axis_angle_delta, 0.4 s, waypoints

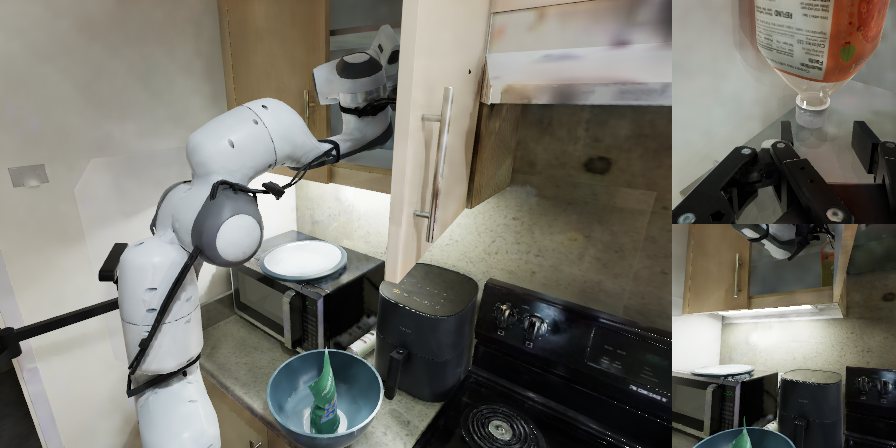R 678 -179 929, 74 -62 25, 64 77 0, 48. Camera -225 -515 836, 75 57 -33, 61 -79 0

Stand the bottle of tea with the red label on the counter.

position: 4.3 -3.7 1.0; rotation: -0.36 -0.93 -0.05 0.6; gripper: 4.8
